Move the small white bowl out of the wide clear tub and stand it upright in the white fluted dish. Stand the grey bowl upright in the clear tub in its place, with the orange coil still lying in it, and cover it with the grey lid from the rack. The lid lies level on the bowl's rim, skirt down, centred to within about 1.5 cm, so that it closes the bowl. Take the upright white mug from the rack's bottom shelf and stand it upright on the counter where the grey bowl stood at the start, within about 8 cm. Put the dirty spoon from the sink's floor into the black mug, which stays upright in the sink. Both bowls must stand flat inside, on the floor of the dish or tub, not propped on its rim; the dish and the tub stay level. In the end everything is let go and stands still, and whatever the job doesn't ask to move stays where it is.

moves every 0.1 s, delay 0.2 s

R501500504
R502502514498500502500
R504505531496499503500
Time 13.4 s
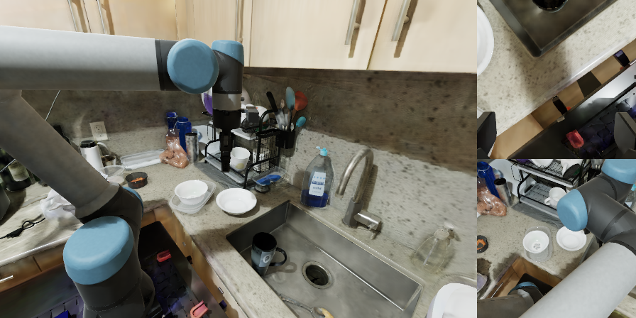C525 R494567377499600498503498400085

R504510549494499505500
R501517566492498505500
R493526581490498505500
R481536594488497503500
R467546601486497501500
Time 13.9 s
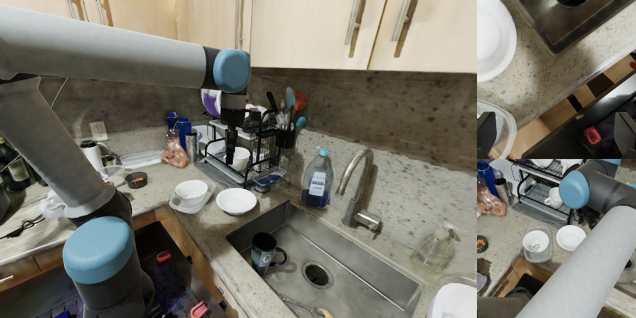C525 R495573401492599488505489401085

R452556603485496499500
R438563598486496496500
R427568587487496495500
R423567572489496493500
R427561555490497494500
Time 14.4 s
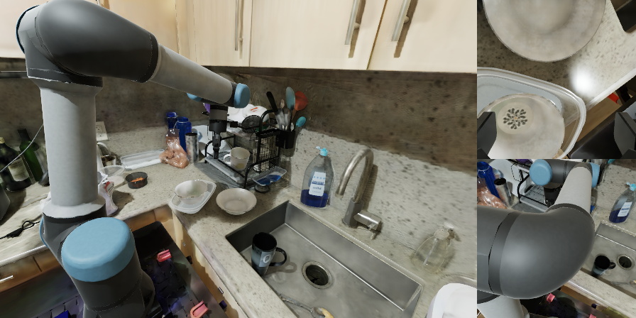C525 R472598446496594467510468406085

R440548538493497494500
R461532521495498496500
R483515508498499498500
R496505501
hold
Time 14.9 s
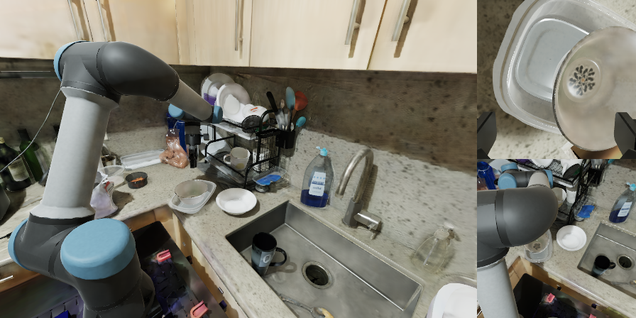C525 R449617463505591458511458410085

hold
hold
R500506496500500500460
R499511493500500500460
R499514491500500500460
R500513492500500500461
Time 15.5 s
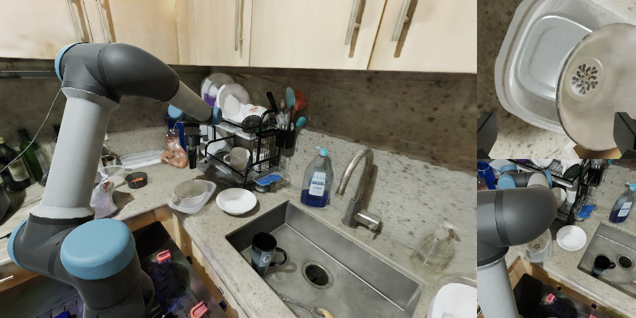C525 R449619462505591458511458410069

R501513492500500500477
R501513492500500500487
R501513491
R501513492
R501514492
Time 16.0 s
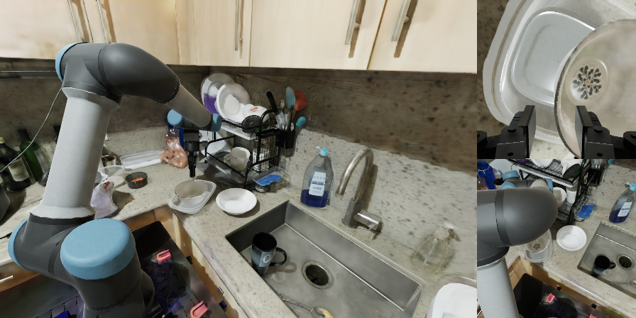C525 R448625459505591458510458410030

R501515492
R501514492
R502513493
R502510494
R501509495
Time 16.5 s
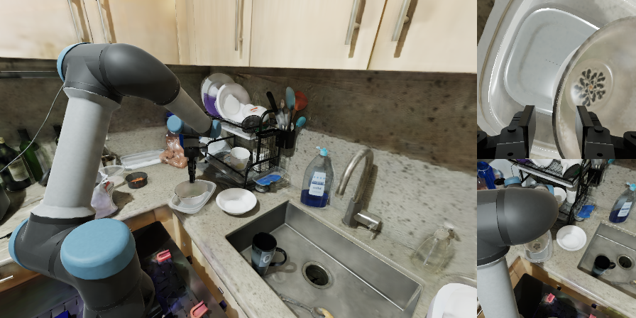C525 R449631456505591459510458410030

R501506496
R501505497
R501503497
R500503498
R500502498499500500470
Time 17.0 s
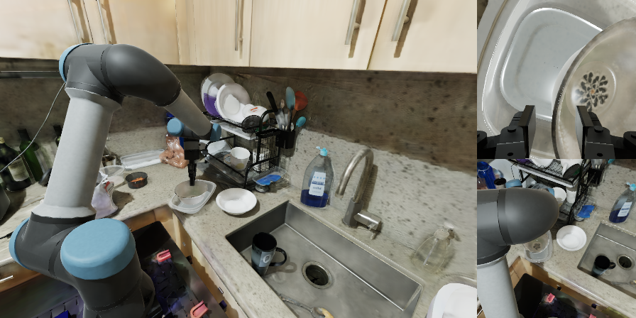C525 R449633455505591459510458410030

R501502498499500500470
R501501499500500500471
R500501499500500500486
R500501499500500500493
R500501499499500500493
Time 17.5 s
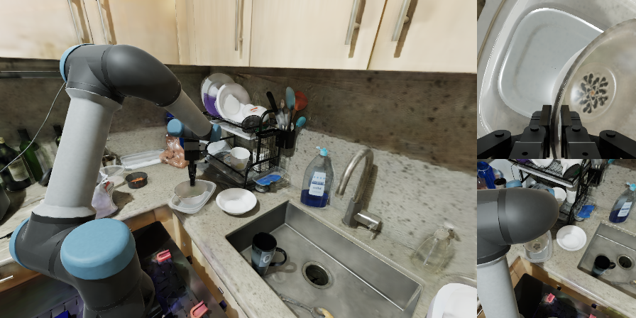C525 R449633454505591458510458410007

R500501500500500500494
hold
hold
hold
hold
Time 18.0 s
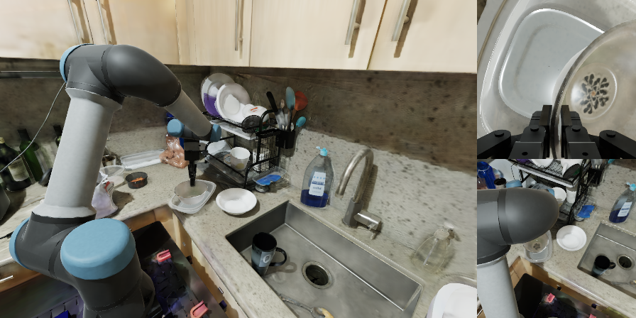C525 R449633454505591458510458410007

R500494499
R500488499
R500484500
R500483501
R500482501
R500481501
R500481501
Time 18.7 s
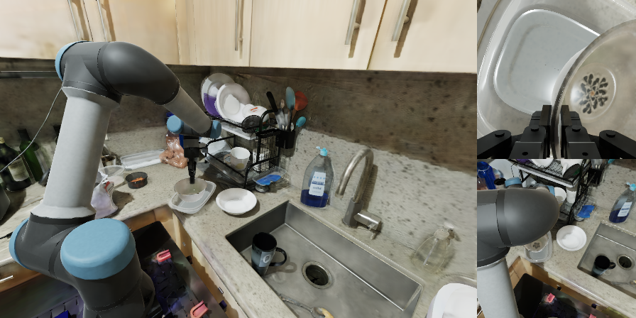C525 R449628454505590458510457410006

R500481501
R500481501
R500481501
R500481501
R500480501
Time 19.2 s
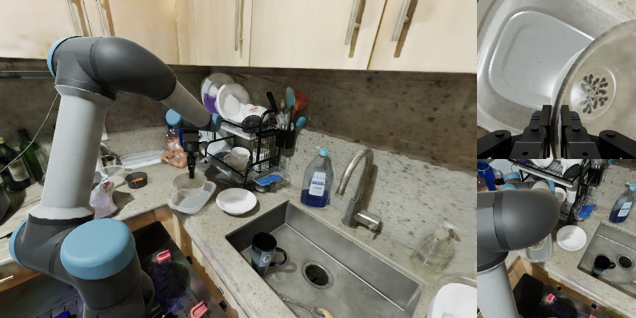C525 R449621454505590458510457410006

R500486502
R500492502
R500497501
R500498501
R500498501
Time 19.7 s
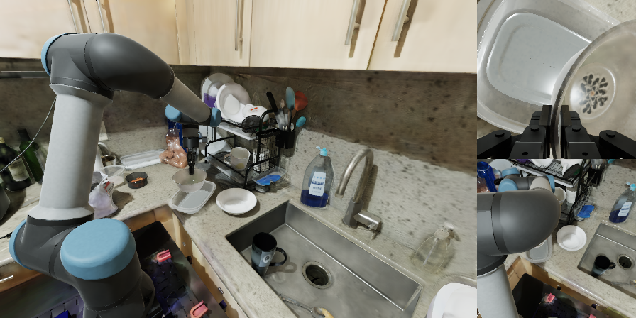C525 R449617454505591458510458410006

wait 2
R505499500500498500494
R520499498501495501494
R541500496501491501494
R560500492502487500494
R571500487501484500494
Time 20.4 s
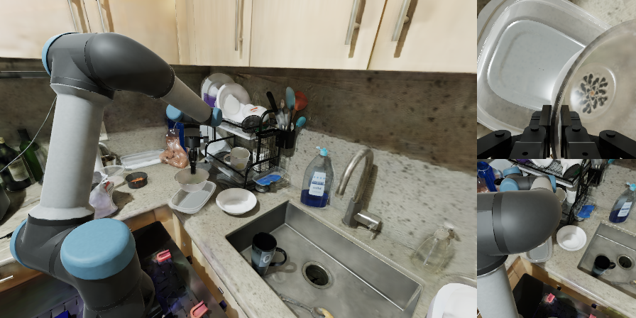C525 R455616454506591459516459410006

R576498482500483500494
R574498479499484500494
R567497478499486499494
R553498479498488499494
R534498485498492499494
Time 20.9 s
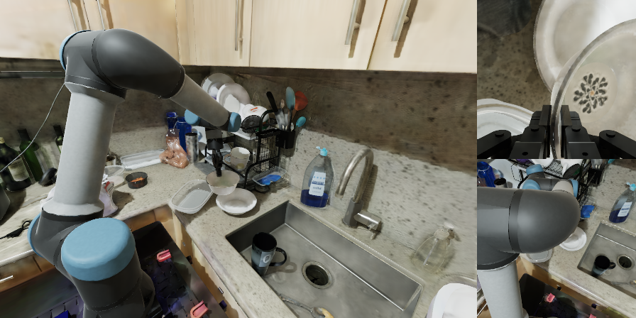C525 R488615447516591463537459417006

R515499492499496499494
R504500497
hold
hold
hold
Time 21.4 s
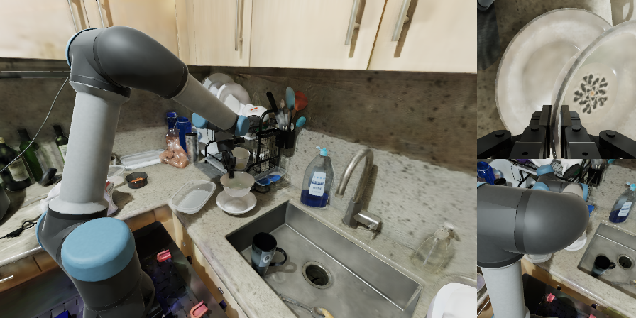C525 R496615443520591463542458420006

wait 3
R499505500
R498511501
R498516501
R498517501
R498517500
R498517500
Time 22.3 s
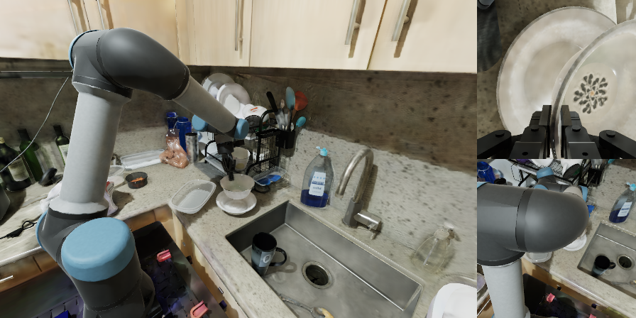C525 R496618443520591463542458420006

R498518500
R498518501
R498518501
R499518500
R499517500
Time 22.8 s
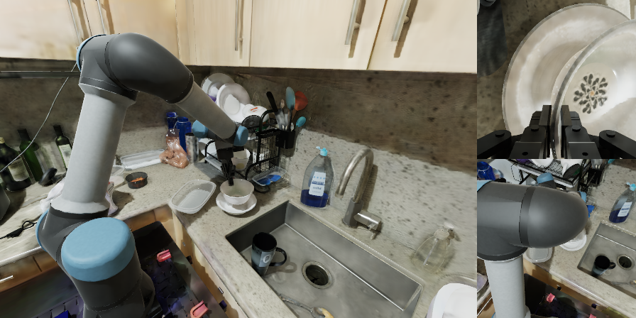C525 R496625443520591463542458420006

R498516500
R498513500
R498511500
R499507500
R499506500
